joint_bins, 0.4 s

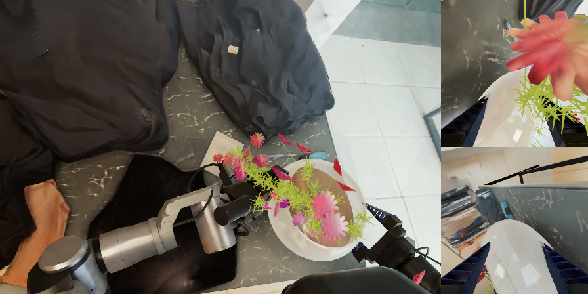R joints 42 -34 -40 -116 -114 48 -45, 262 -433 87, 86 20 -47, -51 25 -82, 88. L joints -50 20 -56 -102 34 42 -35, 360 -222 83, 36 -80 -48, 53 -25 81, 87. Camera 161 196 851, 35 -31 -88, -12 -95 29

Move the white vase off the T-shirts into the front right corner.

125 131 132 132 130 127 123 210 127 129 123 134 128 121 128 208
